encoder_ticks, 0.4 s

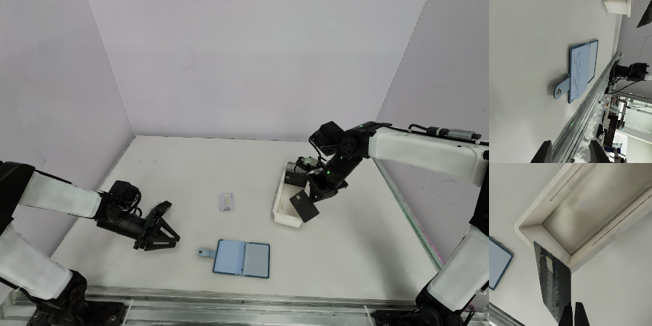R joints 34 97 78 -58 -9 5, 285 -179 139, 10 25 -96, 50 -85 -17, 1. L joints -11 86 26 -16 61 -17, 181 215 65, -6 -88 -47, -3 -47 88, 30. Camera -183 19 664, 76 0 -65, 2 -100 2
2432,3154,2938,1386,1947,2104,1,1927,3027,2345,1868,2745,1857,30

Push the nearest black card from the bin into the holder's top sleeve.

2461,2973,2673,1556,1820,2373,0,1927,3027,2345,1868,2745,1857,30
